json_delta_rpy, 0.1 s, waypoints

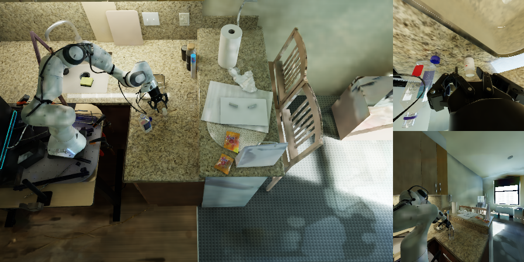R 523 256 45, 32 -55 -77, 86 51 -1, 61. Camera 691 -721 1641, 3 45 -89, 100 -5 1

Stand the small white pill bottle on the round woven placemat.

{"arm": {"position": {"x": 11.8, "y": -4.6, "z": -14.0}, "rotation": {"roll": -0.3, "pitch": -0.3, "yaw": 0.9}}}
